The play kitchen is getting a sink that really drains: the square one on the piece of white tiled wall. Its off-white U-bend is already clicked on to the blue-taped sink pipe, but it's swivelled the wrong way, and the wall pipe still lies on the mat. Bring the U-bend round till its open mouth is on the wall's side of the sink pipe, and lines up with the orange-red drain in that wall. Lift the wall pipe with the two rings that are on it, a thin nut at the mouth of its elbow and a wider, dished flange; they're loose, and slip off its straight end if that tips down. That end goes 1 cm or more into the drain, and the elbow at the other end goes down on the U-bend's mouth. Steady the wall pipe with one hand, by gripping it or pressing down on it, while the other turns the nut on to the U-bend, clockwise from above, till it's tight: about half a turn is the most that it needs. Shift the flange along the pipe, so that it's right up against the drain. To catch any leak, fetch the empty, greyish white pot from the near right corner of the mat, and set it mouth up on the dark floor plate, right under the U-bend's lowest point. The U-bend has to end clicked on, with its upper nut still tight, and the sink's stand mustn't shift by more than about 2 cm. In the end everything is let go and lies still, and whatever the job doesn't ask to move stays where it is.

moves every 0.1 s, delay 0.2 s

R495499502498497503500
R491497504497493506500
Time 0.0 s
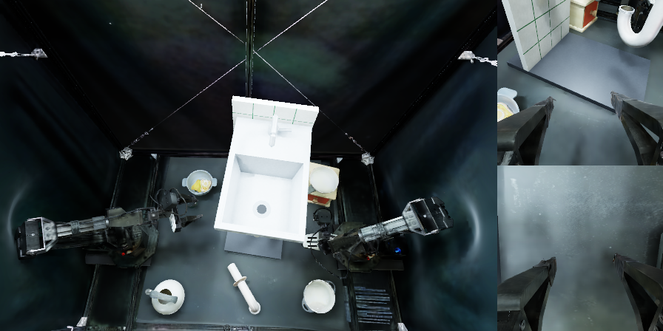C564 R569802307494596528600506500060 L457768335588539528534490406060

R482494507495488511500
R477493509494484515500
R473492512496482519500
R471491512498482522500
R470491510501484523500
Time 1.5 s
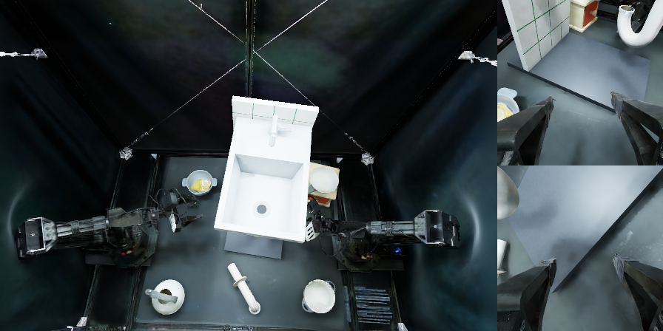C564 R544792317428566521564552557060 L457768335588539528534490406060

R481470505530505509500
R482465504533507506500
R483459500532510503500
R485455497531511500500
R490459494526511498500
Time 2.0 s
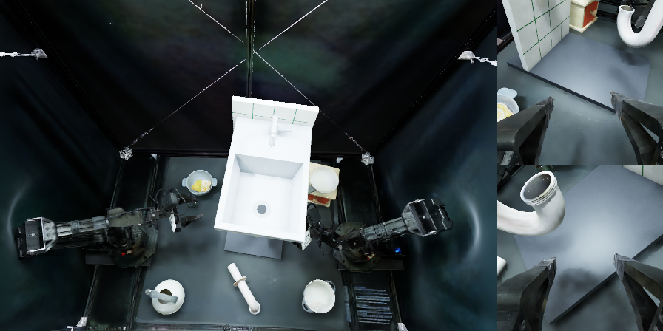C564 R537781319425543549563527573060 L457768335588539528534490406060

R493465493521511498500
R495473493515508498500
R496478494511506499500
R497486496506503500500
R497491496
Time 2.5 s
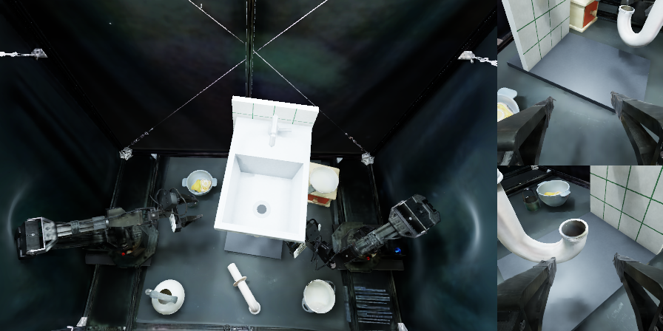C564 R535769318435528570573500568060 L457768335588539528534490406060

R497494496
R497494496
R496494496
R497494496
R497496497
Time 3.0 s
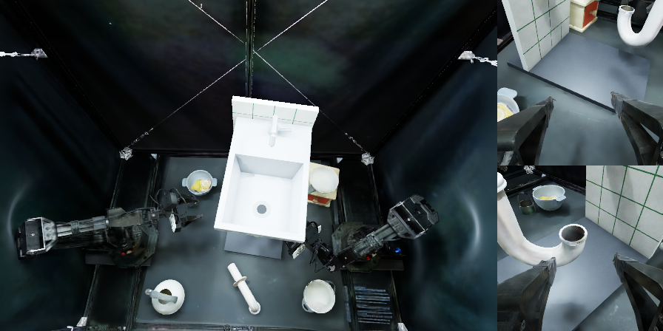C564 R535768318436527572574498567060 L457768335588539528534490406060

R498497498
R499498499
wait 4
R491502504
R483505509501499500500
R477509517501499500495
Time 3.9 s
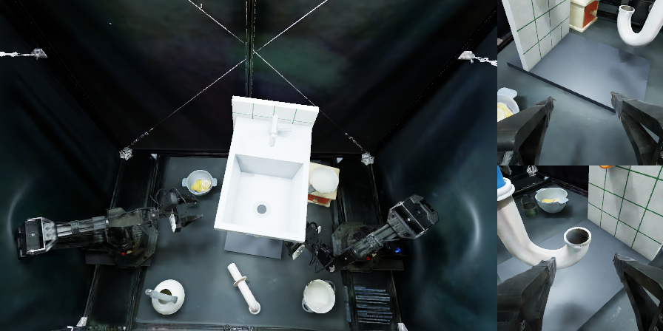C564 R533767317434526571573499568060 L457768335588539528534490406060

R476510522500500500495
R480509520500500500493
R485508516
R492505509
R496503505
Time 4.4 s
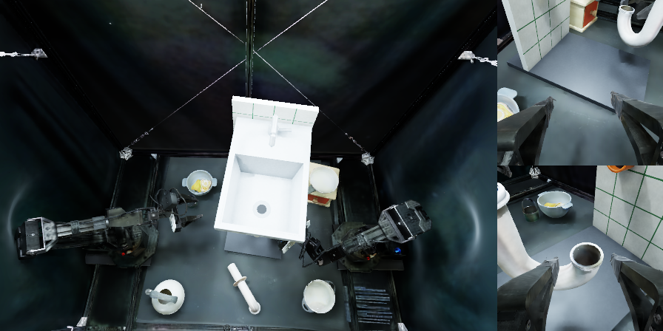C564 R524770324434525571572497569053 L457768335588539528534490406060

R499502502
R500502502
R501502503
R501502503
R501501502
R501501502
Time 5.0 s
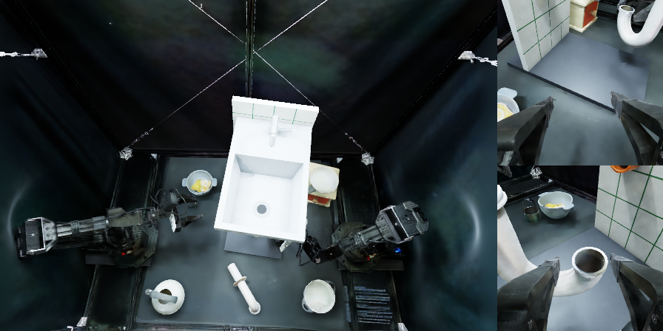C564 R523770324433525570572498569052 L457768335588539528534490406060

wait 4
R500501500500501499494
R500500501500501499494
R500499500500500500488
R499499500500499500488
R499499500500500500488
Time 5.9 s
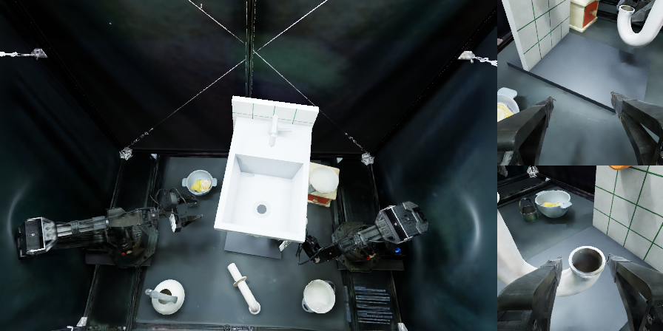C564 R523771325434526571573498568043 L457768335588539528534490406060

R500499500500500500493
R500499498
R500499498
hold
R498500501500496500506
R496501504500492500500
R492501507500485500500
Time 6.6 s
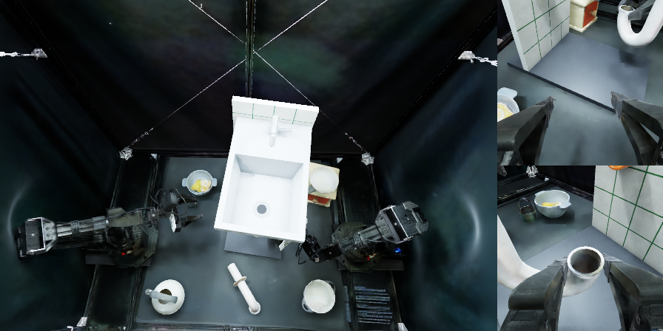C564 R523771326434526571573498569035 L457768335588539528534490406060

R489502509500481500500
R486502509500480500500
R485502508501479500500
R485501507501480499500
R486501505501481499500
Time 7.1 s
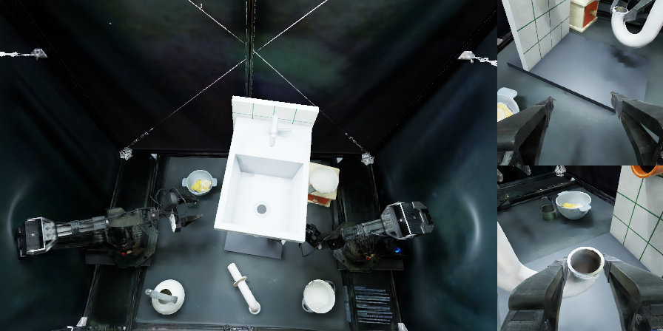C564 R517771329418525551553499585035 L457768335588539528534490406060

R486501504500483499500
R486502503500483499500
R484501502501483499500
R484502501501483499500
R482501499501482500500
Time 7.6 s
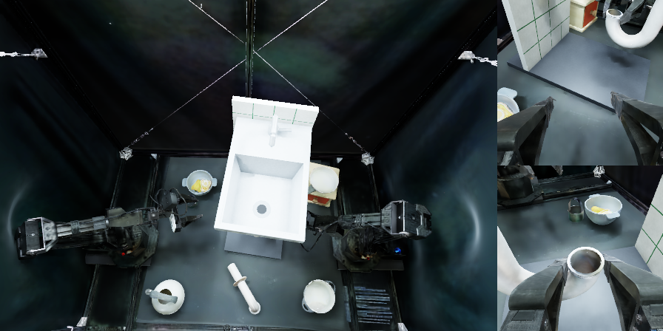C564 R512771330407525527528499596035 L457768335588539528534490406060

R481501499501480500500
R480501497500479499500
R480500495500478499500
R481499493500480500500
R482499492500483500500
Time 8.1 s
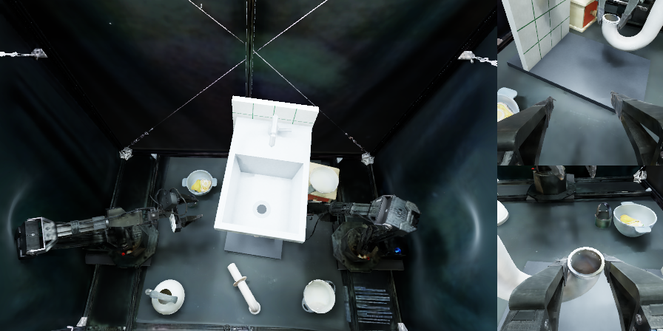C564 R504771329403526499498498600034 L457768335588539528534490406060

R484498492500487500500
R486498492499490500500
R491498494499494501500
R495498496499497501500
R497498497
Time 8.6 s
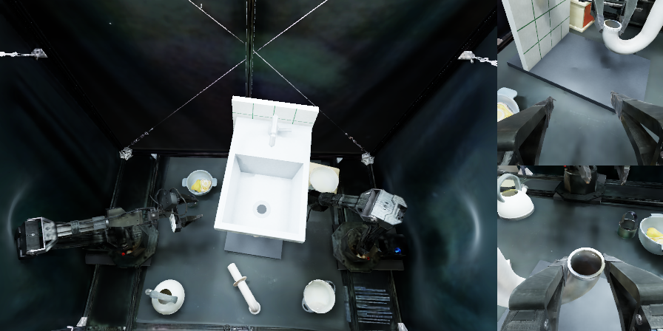C564 R498771327405527481480497598034 L457768335588539528534490406060

R498499497
R498499498
R498498497
R498498498
R498499498
R499498498
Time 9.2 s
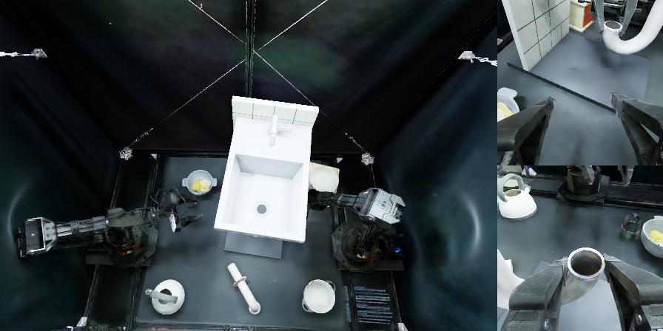C564 R498771327406526480479497598034 L457768335588539528534490406060

R499499498
R499499498
R499499499
R499499499
R499499498
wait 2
R500500499500500500526 L505502492502504503500
R500500500500500500526 L510503484504508507500
R501500503500501500516 L519504471508515512500
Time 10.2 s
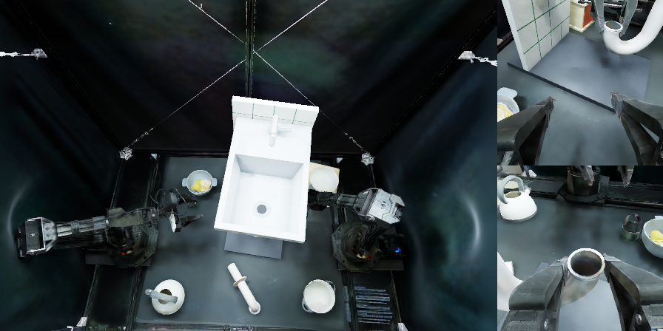C564 R497771325406526479478498598044 L457768334588540527533491406060

R503501509 L526503463512519516500
R503501508 L532506451517523519500
R502501507 L536507443520524520500
R502501504 L537509438524524519500
R501500502 L537508437525522517500
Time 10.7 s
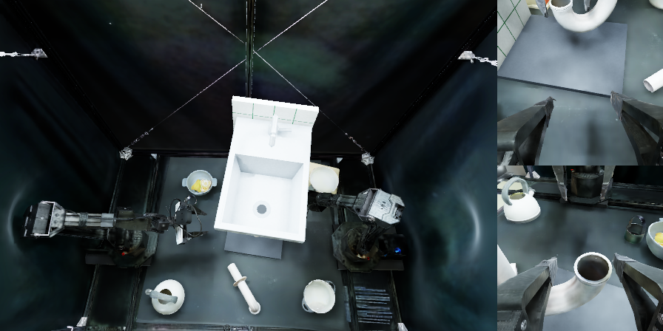C564 R497770325405525479478498598059 L467774315579560510504512401060

L536509437526519514500
L535509437527517511500
R511498502 L533510435528516508500
R521495504 L532510434528515505500
R529491508507500501500 L526510437527513502500
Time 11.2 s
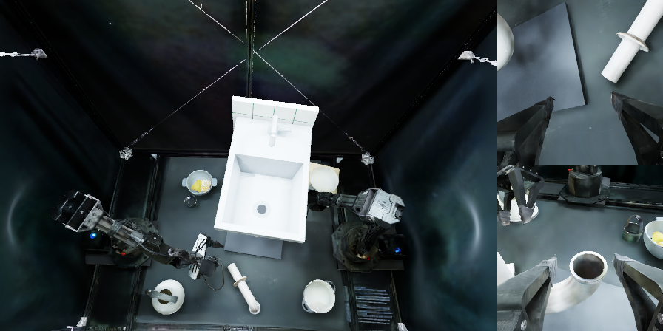C564 R498770326405526480479498598059 L481781287566573515468546417060

R531488508514500502500 L522510441525512500500
R524488506525499503500 L518506449521511498500
R516489505533499503500 L514503457518509497500
R511489504537499503500 L511499469513506497500
R510489503537499503500 L509497477510504497500
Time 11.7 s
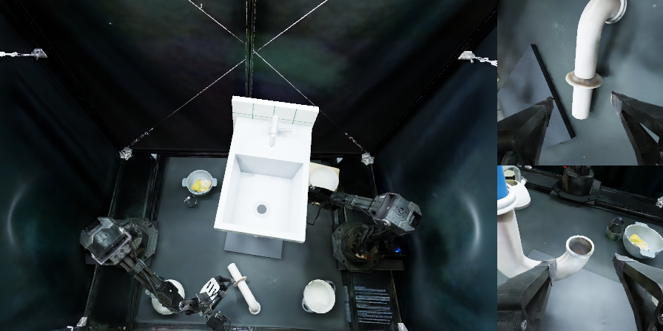C564 R509765331404526488480469593059 L488789262567568528451570447060

R509489502536498502500 L507492487504502497500
R510488503537499501500 L506490495501501497500
R510488503537499501500 L506488498499500497500
R510488503536499500500 L506487499499500497500
R509489503533499499500 L506488499499500497500
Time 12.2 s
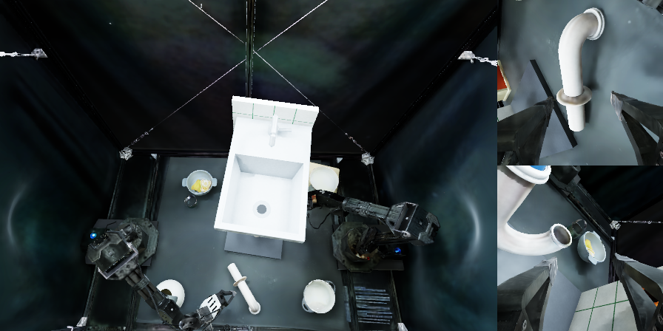C564 R514759336403526503480420556059 L489791257568566532449574456060

R509489503530499499500 L506488499499500497500
R507492502525499498500 L504489500
R506494501521499498500 L503491500
R504497500515499498500 L502493500
R502499499510499499500 L501494500
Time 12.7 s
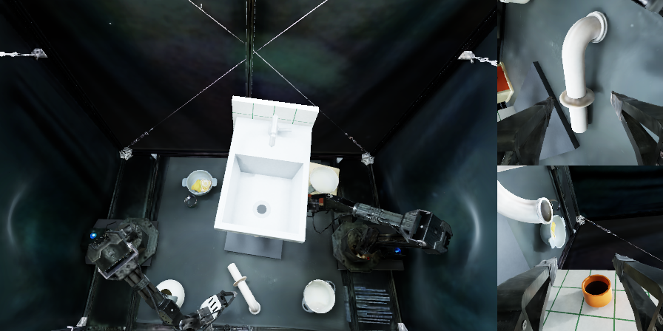C564 R518752339404523513479403512059 L490789256570565531450575456060

R500502498505499499500 L501496500
R499504497
R499504497
R499504497
R499505497
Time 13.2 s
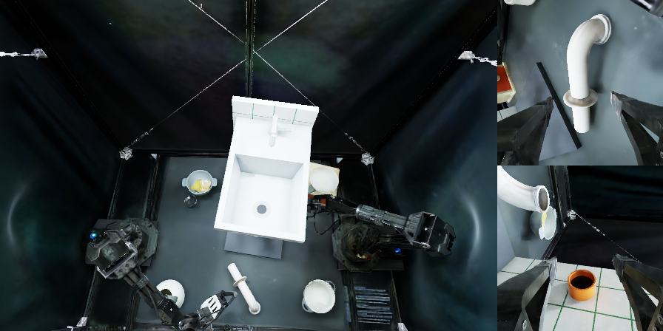C564 R519750340404521515479402502059 L490788256570564531451575456060

R499505497
R498505498
R499505499
R499503500
hold
hold
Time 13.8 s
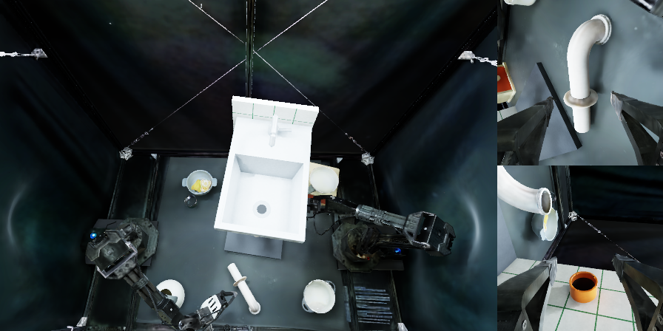C564 R519751339404522514478403502059 L490788256570564531451575455060

hold
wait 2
L503505507
L505511513
L509520521501499500494
L511527526502499500494
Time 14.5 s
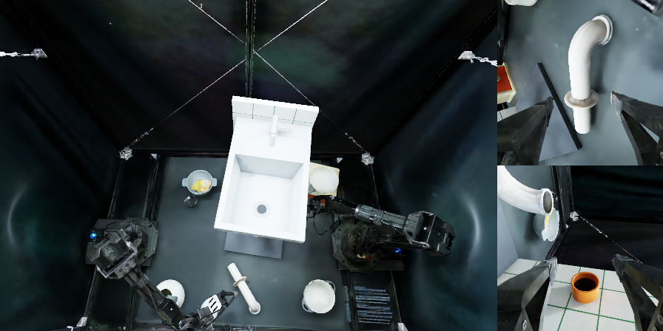C564 R518752339404523514477403502059 L492788257571564530452575455060

L512531523502500501492
L513531519503501502495
L511527513502501503493
L510525510502501503495
L509520507
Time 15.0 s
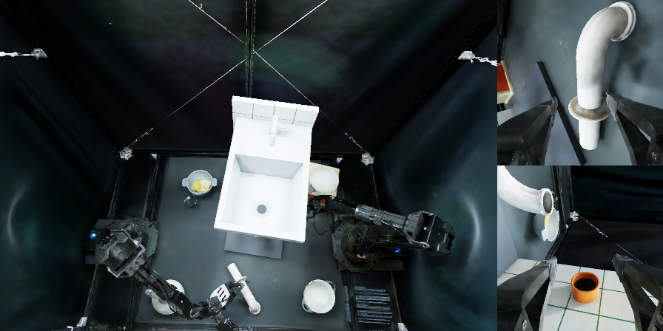C564 R518752339404523514477403502059 L499796265571563531453576454048

L509516504
L504512502
L501510501
L499508500
L498507500
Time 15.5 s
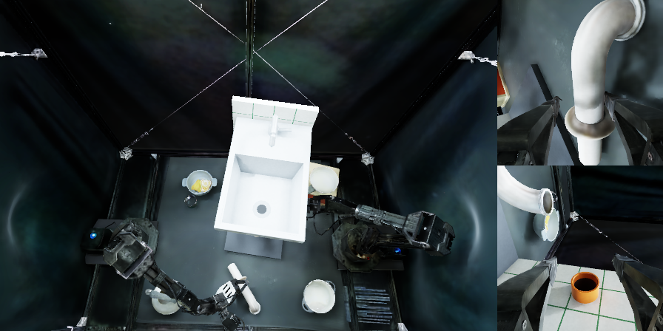C564 R518752339404523514477403502059 L502800267571563531453576455046

L498507500
L498507500
L499506500
L499504500
hold
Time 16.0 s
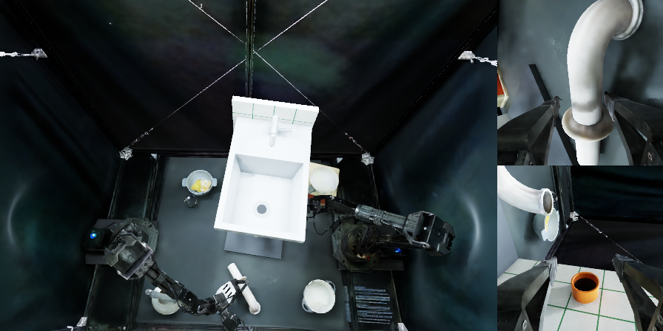C564 R518752339404523514477403502059 L502801267571563532452576455046

hold
hold
hold
L500500500500500500460
L500500500500500500460
L500500500500500500469
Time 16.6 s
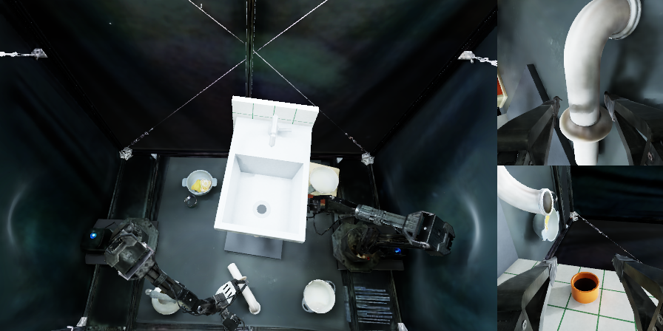C564 R518752339404523514477403502059 L502802267570564532452575455032

L500500500500500500470
L500500500500500500470
L500500500500500500471
L499495501504500502490
L498490503507500504490
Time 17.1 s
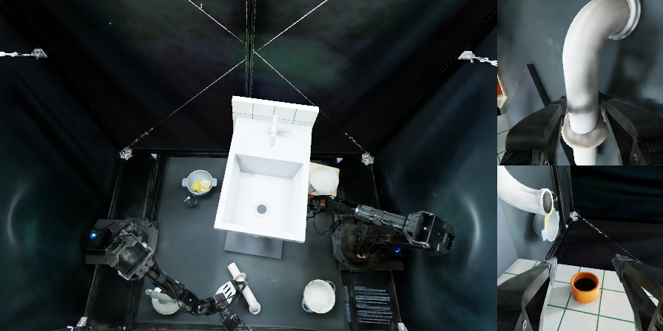C564 R518752339404523514477403502059 L502802267570564532452575455031

L497481505512500507490
L496473506515500509490
L497463516512504505490
L498455525508509499490
L495454536505513495490
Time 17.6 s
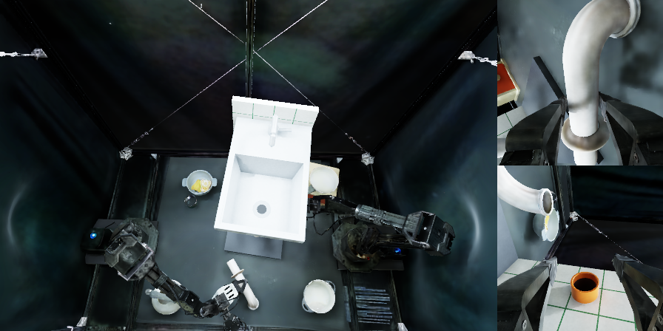C564 R518752339404523514477403502059 L501796271564564542443577471031

L492458547504515494490
L489461549503516493490
L488462548503516493490
L489462544503517492490
L491461543503517492490
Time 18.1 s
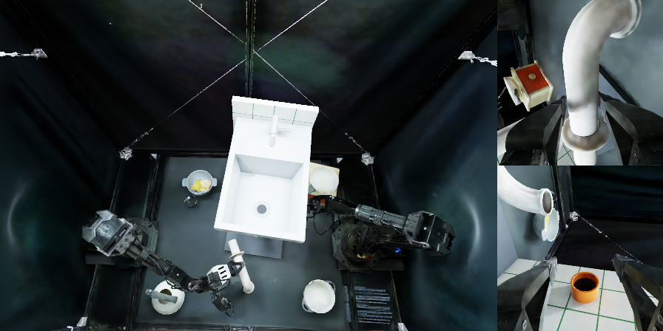C564 R518752339404523514477403502059 L498778288578555529446583488031

L491462543503516493490
L491463544503515494490
L493468547501514497490
L494472549500513499490
L498478546499511502490
